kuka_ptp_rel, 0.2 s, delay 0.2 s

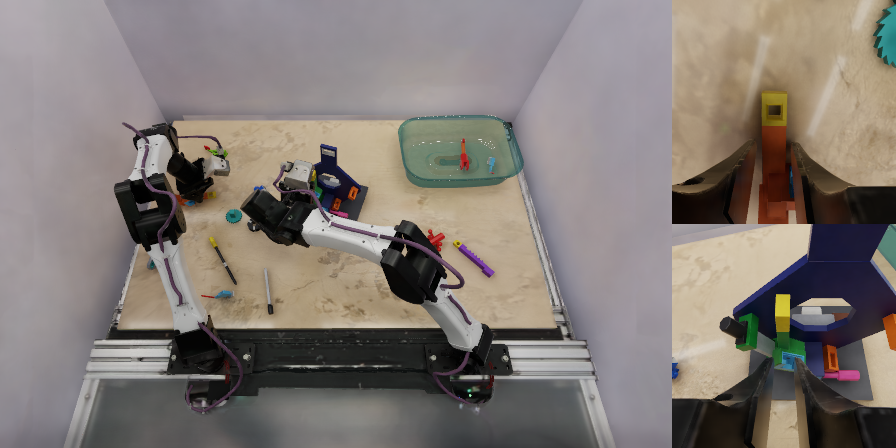R joints 62 131 112 -32 73 51, 383 81 157, 92 -30 -25, -31 -95 0, 19. L joints 16 138 119 -70 21 90, 460 410 21, 10 -34 -93, -96 -28 0, 29. Camera -155 12 954, 48 0 -87, 0 -100 0

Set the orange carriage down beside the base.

R: GRIP(18.5)
L: PTP_REL {A1 0.01, A2 -0.08, A3 -0.01, A4 0.06, A5 0.14, A6 -0.09}
L: GRIP(0.0)
